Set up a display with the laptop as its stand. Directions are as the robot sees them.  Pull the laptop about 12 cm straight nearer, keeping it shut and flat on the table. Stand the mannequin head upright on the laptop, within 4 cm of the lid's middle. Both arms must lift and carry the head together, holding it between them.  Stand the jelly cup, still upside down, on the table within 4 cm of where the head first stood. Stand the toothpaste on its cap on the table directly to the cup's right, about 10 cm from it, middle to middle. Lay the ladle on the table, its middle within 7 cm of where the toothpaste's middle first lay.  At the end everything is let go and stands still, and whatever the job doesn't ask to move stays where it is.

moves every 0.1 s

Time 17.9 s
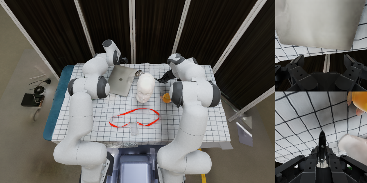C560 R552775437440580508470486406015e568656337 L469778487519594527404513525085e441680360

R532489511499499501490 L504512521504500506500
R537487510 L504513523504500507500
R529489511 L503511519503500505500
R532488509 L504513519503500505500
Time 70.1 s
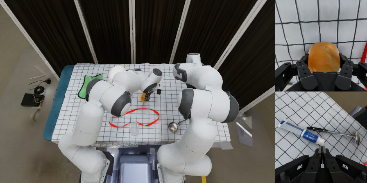C560 R601758386512588455424479439001e570638315 L521790405481598498494497400059e473656334

hold
hold
R503503500502497503540 L500500500500500500526
R505505500504494507540 L500499500500500500526
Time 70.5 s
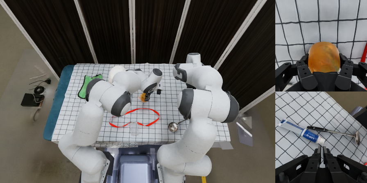C560 R601758386511589456425478437010e570638315 L521790405481598498494497400062e473657334

R509508498506490512539 L500499500500500500526
R512509495508488515529 L500497501500500500519
R515508493509486517520 L501483502501500500511
R515506491510486518510 L501470502
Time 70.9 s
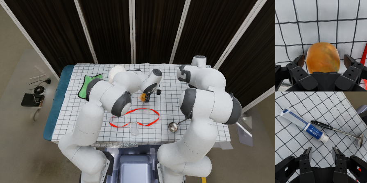C560 R604762387503593463437473427043e572637314 L521790405481598498494496400084e472656334

R513504491510486517500 L500455501
R511503492509486516500 L499443499
R507501493508488513500 L499445497
R506501494507489512500 L496446487
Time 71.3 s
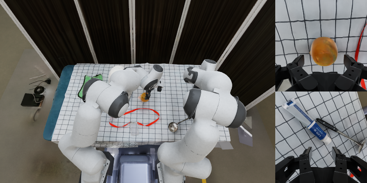C560 R607765385493595470451470418044e575637312 L522781406481598498494497400084e471653331

R505502494507489513500 L494450476
R505502495507490512500 L491457470
R506503495507490512500 L488461461
R507504496507489512500 L485464454
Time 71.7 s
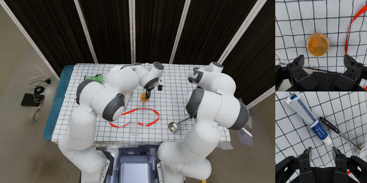C560 R609766384484596475463471412044e577637311 L521770402482598498493497400084e467646325

R506505496507489512500 L483467451
R506506497507489513500 L479465450501499499500
R506508498507489513500 L476463452
R506509499507489513500 L474462455502498498500
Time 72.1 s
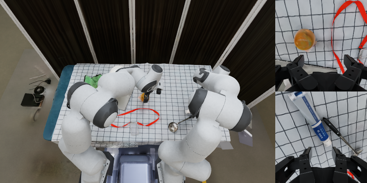C560 R612767383475595480476474406044e579637310 L518763390482598497492495400084e462639317

R506509500506489513500 L470460459502498497500
R506508501506489514500 L467459462502498496500
R506507503506489514500 L465459465502499495500
R506506503506489515500 L461458470502500494500
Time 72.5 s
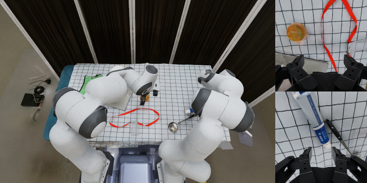C560 R614770381466593484489479403044e583639311 L512754381485599497493496400084e453632305

R506505504505488516500 L458457474503500493500
R506505504505488516500 L457458477503500493500
R506505504505489515500 L459460479502499493500
R506504505505490514500 L463464480502499494500
